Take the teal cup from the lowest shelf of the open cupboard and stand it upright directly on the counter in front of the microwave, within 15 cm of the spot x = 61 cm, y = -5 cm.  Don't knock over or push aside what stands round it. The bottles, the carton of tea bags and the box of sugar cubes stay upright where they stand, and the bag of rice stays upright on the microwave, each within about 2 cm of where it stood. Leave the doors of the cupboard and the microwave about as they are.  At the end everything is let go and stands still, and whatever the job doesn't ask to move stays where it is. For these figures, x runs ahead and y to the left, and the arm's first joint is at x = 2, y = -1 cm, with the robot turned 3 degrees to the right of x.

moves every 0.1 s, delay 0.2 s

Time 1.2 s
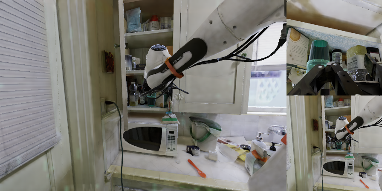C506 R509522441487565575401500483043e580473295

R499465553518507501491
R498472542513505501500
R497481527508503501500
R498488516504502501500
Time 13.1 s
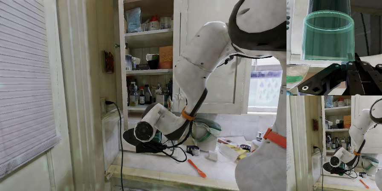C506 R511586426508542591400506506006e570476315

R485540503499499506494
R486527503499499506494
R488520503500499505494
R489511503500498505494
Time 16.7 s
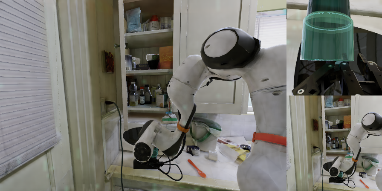C506 R507607427505544590400501505026e570485338

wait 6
R499491494
R499483489
R500475478500500500516
R502469467500501499516
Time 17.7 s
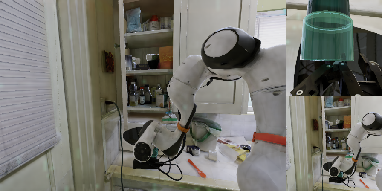C506 R506607427505544590400501505028e570485337

R504468455501501498540
R505468447502501498533
R507472450503501497540
R508475456503501497533
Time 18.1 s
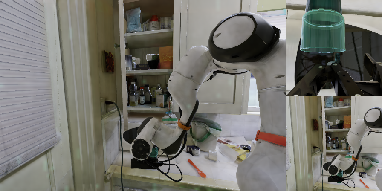C506 R504601419504546589400499504051e570481328

R508480472503502498524
R508485485503502499516
R508489494502502500508
R506494497
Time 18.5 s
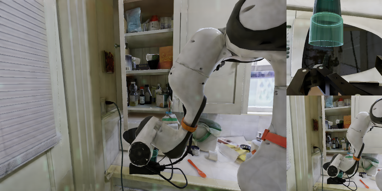C506 R504596407504545589400501504084e568476315

R505495498
R505496498
R504496498
R502496499
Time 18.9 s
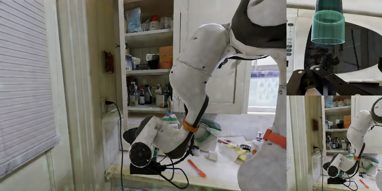C506 R505595406504545589400501505088e568476311

R501497499
hold
hold
hold
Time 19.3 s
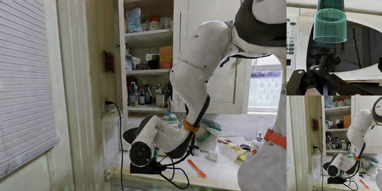C506 R506594406505544590400501506088e568475310

hold
hold
hold
hold
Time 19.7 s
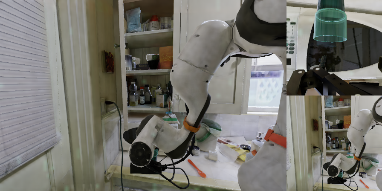C506 R506594406505544590400501506088e568475309

hold
hold
hold
hold
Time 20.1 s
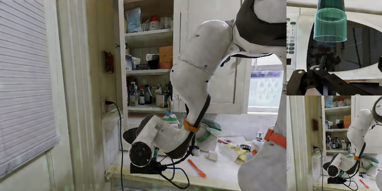C506 R506594406505544590400501506088e568475309

hold
hold
hold
hold
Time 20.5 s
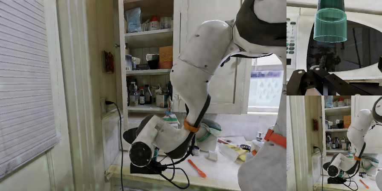C506 R506594406505544590400501506088e568475309

done
